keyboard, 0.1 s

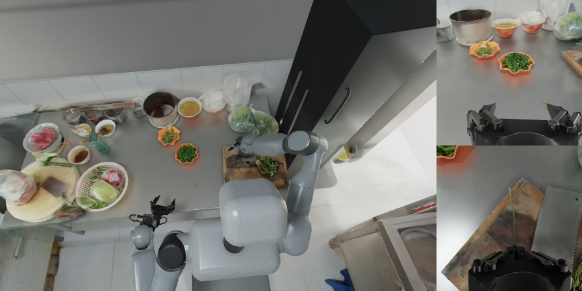R 92 1317 625, -16 97 17, 75 1 66, 2. L -314 1239 358, 16 57 80, 98 -1 -19, 89. Camera 1430, -2 87 48, 100 2 0

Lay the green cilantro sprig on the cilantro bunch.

R> d14 e3 x2
